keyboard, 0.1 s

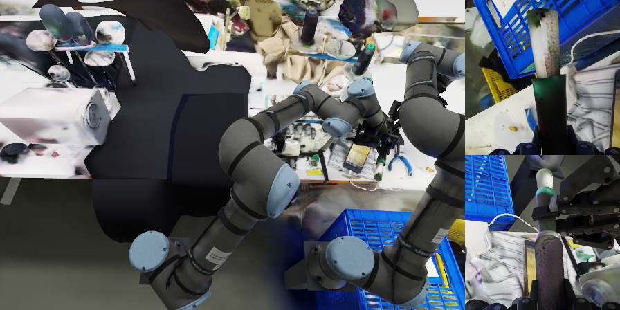R 592 914 601, -62 61 -50, -78 -55 30, 27. L 551 929 507, 53 80 -29, -68 61 42, 27. Camera 1067, -2 88 47, 100 2 0

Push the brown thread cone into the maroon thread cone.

R> d1 r1 w2 i1 x22 L> x27
